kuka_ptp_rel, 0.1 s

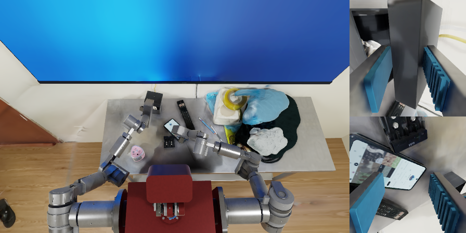R joints 146 -87 14 83 38 -68 93, 444 -45 108, 38 37 -85, 19 86 47, 44. L joints -116 -108 119 -64 -150 -48 61, 635 113 111, 80 -10 -59, 57 -19 80, 29. Camera -36 -6 1311, 44 -2 -90, -2 -100 1

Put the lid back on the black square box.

R: GRIP(44.8)
L: PTP_REL {A1 -0.43, A2 -0.38, A3 -0.16, A4 1.36, A5 0.82, A6 0.06, A7 -0.47}
L: GRIP(24.3)
